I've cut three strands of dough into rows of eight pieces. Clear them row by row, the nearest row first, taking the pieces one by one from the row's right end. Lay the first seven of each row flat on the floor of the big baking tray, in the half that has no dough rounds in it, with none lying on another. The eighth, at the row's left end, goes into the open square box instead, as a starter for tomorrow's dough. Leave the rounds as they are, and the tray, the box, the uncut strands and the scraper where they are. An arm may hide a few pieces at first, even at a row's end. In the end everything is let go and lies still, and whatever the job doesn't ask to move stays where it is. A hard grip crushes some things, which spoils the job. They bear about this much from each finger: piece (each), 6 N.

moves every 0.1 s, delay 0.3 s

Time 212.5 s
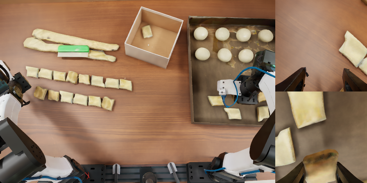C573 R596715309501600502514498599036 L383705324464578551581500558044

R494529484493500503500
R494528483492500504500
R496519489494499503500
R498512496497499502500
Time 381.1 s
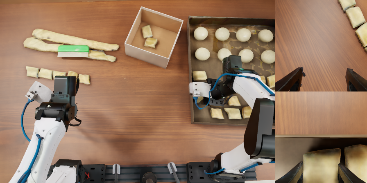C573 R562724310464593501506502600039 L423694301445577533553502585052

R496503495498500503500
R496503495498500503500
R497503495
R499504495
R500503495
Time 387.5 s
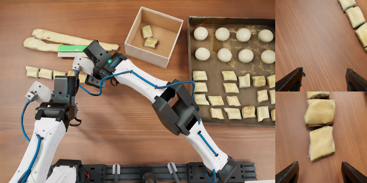C573 R451719332446583509523505597053 L422694301445577533553502585052

R482495505503502501500
R483494504503501501500
R484494505503501501500
R485494506503502502500
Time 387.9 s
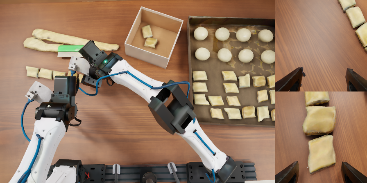C573 R448720333445583509523505597053 L422694301445577533553502585052

R485494505503502502500
R487493504503502501500
R488491504503501501500
R490490503503501501500
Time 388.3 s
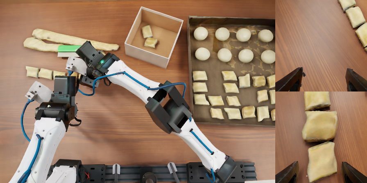C573 R445722333446583509523505597053 L422694301445577533553502585052

R491490504503501502500
R492490503503501502500
R492490503503501502500
R493491503503501501500
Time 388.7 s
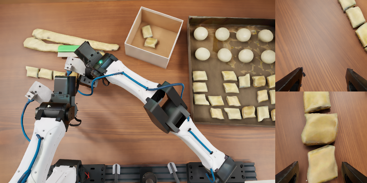C573 R444722333446584509524505597053 L422694301445577533553502585052

R495493502
R498497501
hold
hold
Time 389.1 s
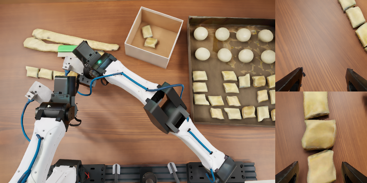C573 R442720334445583511524503597053 L422694301445577533553502585052

hold
hold
R503512499498500499500
R505521498
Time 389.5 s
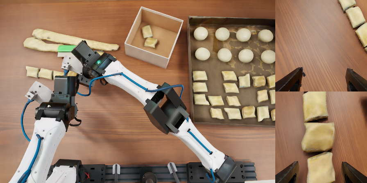C573 R442719334445583512524502597053 L422694301445577533553502585052

R506526497497500498500
R507529496497500497500
R507528497497500498500
R506522497
R506518497
R506515498
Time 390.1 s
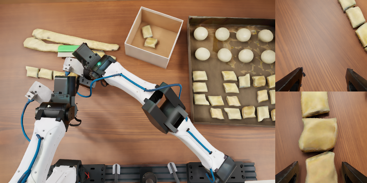C573 R442725334445583512525503597053 L422694301445577533553502585052

R503506500499500500500
R501499501500500501500
hold
hold
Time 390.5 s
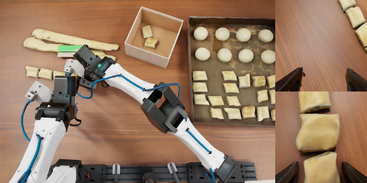C573 R442727334445583512525503597053 L422694301445577533553502585052

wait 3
R502501499
R502500499
R502500498
R502500498
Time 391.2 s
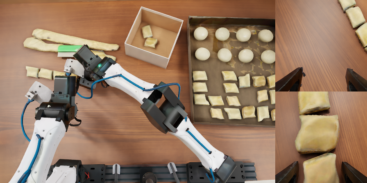C573 R442727334445582512525502597053 L422694301445577533553502585052

R502500498
R502500498
R502500498
hold
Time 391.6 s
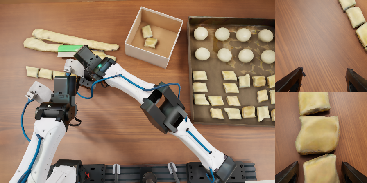C573 R441727334444582512524502597053 L422694301445577533553502585052

hold
hold
hold
R500500500500500499495
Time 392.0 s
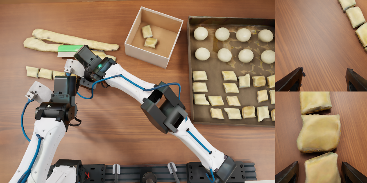C573 R442727334444582512524503597053 L422694301445577533553502585052

R500500500500500500495
R500499501500500500495
R500500500500500500495
R499499500500500500495
R499500500500500500495
R499499501500500500495
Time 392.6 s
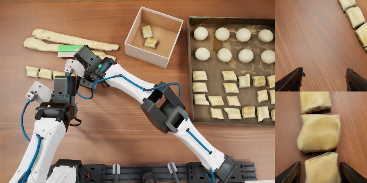C573 R442727334444582512524503597047 L422694301445577533553502585052

R499499501500500500495
R498499502501500501495
R498499501500500501495
hold
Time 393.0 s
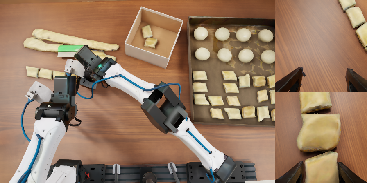C573 R442727334445582511524503597041 L422694301445577533553502585052

hold
hold
hold
R500493501
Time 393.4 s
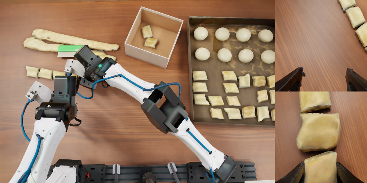C573 R442727334445583511525503597037 L422694301445577533553502585052

R500487501
R499477502502500502500
R497466503504500504500
R496454503505500506500
R496443504506500507500
R495447505506500507500
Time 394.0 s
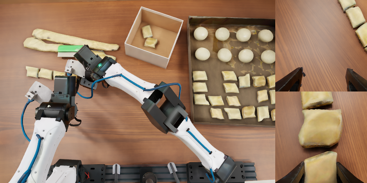C573 R443727333446584510525504597036 L422694301445577533553502585052

R496458504505500506500
R497471503504500504500
R497476502503500504500
R497476503503500504500
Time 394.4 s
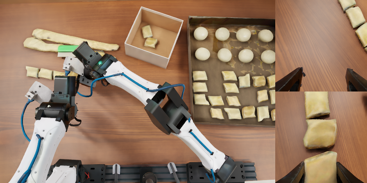C573 R443719333444582512525503597036 L422694301445577533553502585052

R497476503503500504500
R497478503503500504500
R497482502503500503500
R498491501
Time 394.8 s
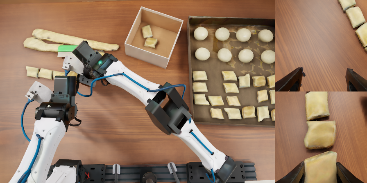C573 R443717333444582512525503597036 L422694301445577533553502585052

hold
R501505500
R501506500
R501506499
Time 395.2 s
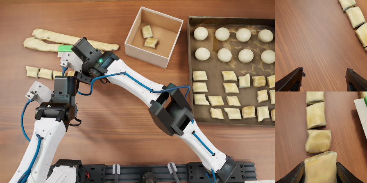C573 R442711334441580514524501597036 L422694301445577533553502585052

R501506499
R501506500
R501504500
R501504500
R501504500
R501504500
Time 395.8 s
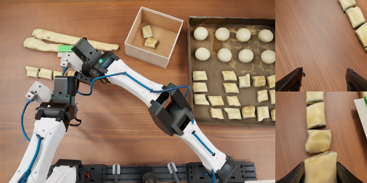C573 R442711334441580514524501597036 L422694301445577533553502585052

R500503500
R500503500
R500502501
R504501501
R508500501
R514498500
R518490501
R525477504502499502500
R530468505503499504500
R534467504503498504500
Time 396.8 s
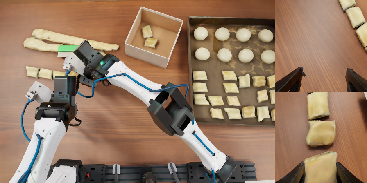C573 R445717332444582512525502597036 L422694301445577533553502585052

R537470502502497504500
R538474501501496503500
R538476500501496503500
R538476499501496503500
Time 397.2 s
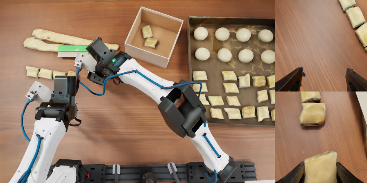C573 R456712334445582514526501596036 L422694301445577533553502585052

R537476498501496503500
R537476498501495504500
R538477497501495503500
R539479496500495503500
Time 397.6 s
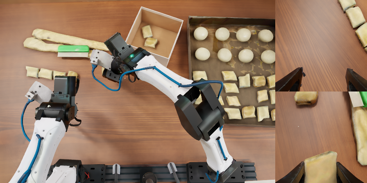C573 R472708335445582514526501596036 L422694301445577533553502585052

R538479495500495502500
R538480495500495502500
R538480495501495503500
R538480496501494503500
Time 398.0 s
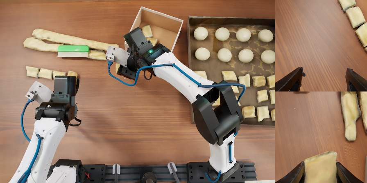C573 R484704335444582513526502597036 L422694301445577533553502585052

R538481495500494503500
R537481496501494503500
R537481495501494503500
R537481495501494503500
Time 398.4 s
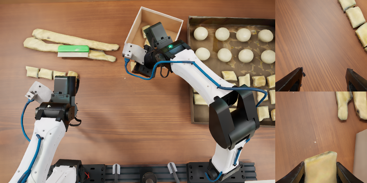C573 R499700335445583512525502597036 L422694301445577533553502585052

R537481495501494503500
R537483495502494503500
R536484496502494503500
R537487497502494503500
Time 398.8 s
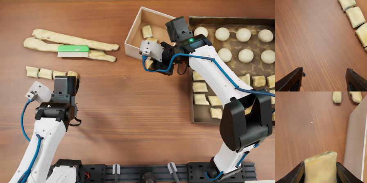C573 R513696335445583510524504597036 L422694301445577533553502585052

R537491497502494504500
R536495499503494504500
R535498499504494504500
R534504497503494503500
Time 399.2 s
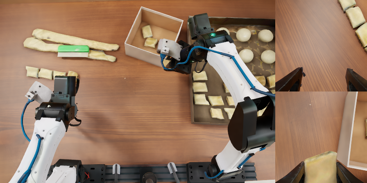C573 R528694335446584509523505597036 L422694301445577533553502585052

R533510495501494503500
R533514495500494503500
R533518496499494503500
R533523495498495503500
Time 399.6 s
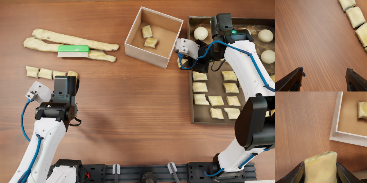C573 R542695336446583510521502598036 L422694301445577533553502585052

R533524495498495503500
R532524495498495504500
R531525495498495504500
R530528497499495504500
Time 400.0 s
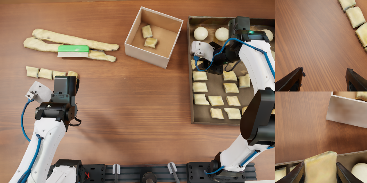C573 R555699336446584510520501598036 L422694301445577533553502585052

R529527499500496504500
R529527503501497503500
R529527507502497503500
R523525507502497503500
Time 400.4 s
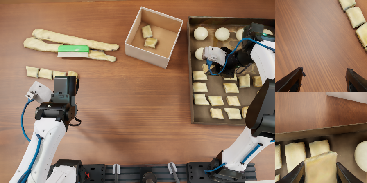C573 R568707334446584508518503598036 L422694301445577533553502585052

R518522506502497502500
R507521499500497503500
R500520495499498503500
R497520492497499503500
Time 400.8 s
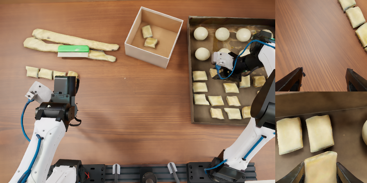C573 R577717333445583505517505598036 L422694301445577533553502585052

R495521490496499504500
R496521492496500504500
R497517494497500503500
R497513495497500503500
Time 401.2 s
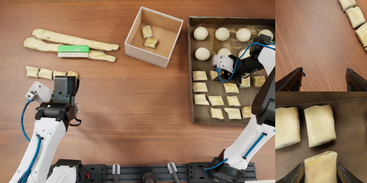C573 R578721333444583505516504599036 L422694301445577533553502585052

R497512495498500503500
R499507501500500502500
R500501505501500502500
R500500504
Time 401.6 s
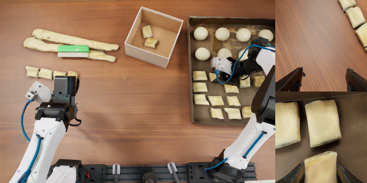C573 R578724333444583505516505599036 L422694301445577533553502585052

R500500505
R500500505
R500500505
R500500505
R500500505
R500501505
R500501503
hold
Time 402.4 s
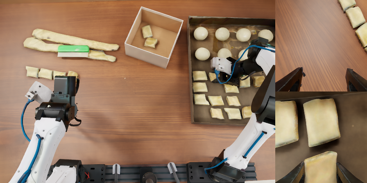C573 R578725333444583505516504599036 L422694301445577533553502585052

hold
hold
hold
hold
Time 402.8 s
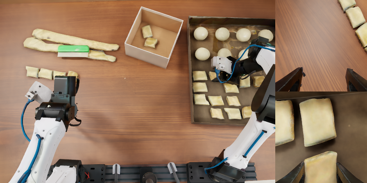C573 R578725334443582506515503599036 L422694301445577533553502585052

R500500499500500500509
R500500499500500500509
R500494500501500499505
R500488501502500499500
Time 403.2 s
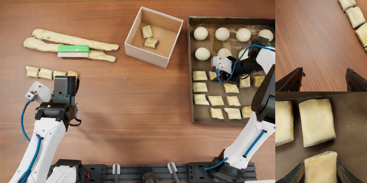C573 R578725334443582506515503599038 L422694301445577533553502585052

R500479501504500498500
R501471502505500497500
R501462503508500497500
R502457504509500496500
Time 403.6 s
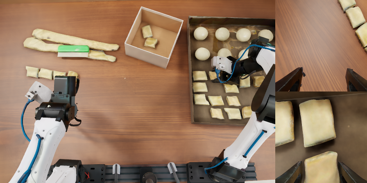C573 R578725334443582506515503599044 L422694301445577533553502585052

R497460503507500497500
R492464503505500497500
R480468503504500498500
R470469503503501498500
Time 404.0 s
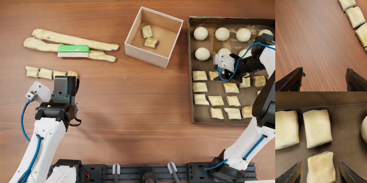C573 R578717334444582509515499599044 L422694301445577533553502585052

R460470501
R457472499501502500500
R457477496499504501500
R458479495498504502500
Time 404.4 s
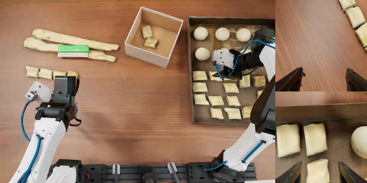C573 R573709335445583512514496599044 L422694301445577533553502585052

R457480494498505502500
R457479494499505502500
R457478494498505502500
R458478494498505502500
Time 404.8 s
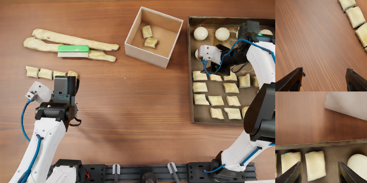C573 R559702336445582512514495599044 L422694301445577533553502585052

R458479495498505502500
R459477496499505502500
R459475498500506502500
R459473500502506502500
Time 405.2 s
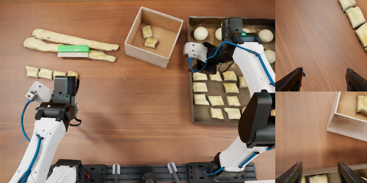C573 R546698336443582511515497599044 L422694301445577533553502585052

R458476502502506502500
R458480502502506501500
R459487502502506501500
R459493502501507501500
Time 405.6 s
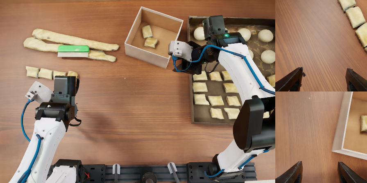C573 R532694335441580510517500599044 L422694301445577533553502585052

R460498501501507501500
R461503499499507501500
R462509497497507500500
R462515496496507499500
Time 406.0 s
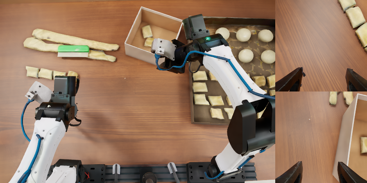C573 R517691336439578514519497598044 L422694301445577533553502585052

R462519497495507499500
R462518498496507499500
R462516499497507500500
R460512501498507500500
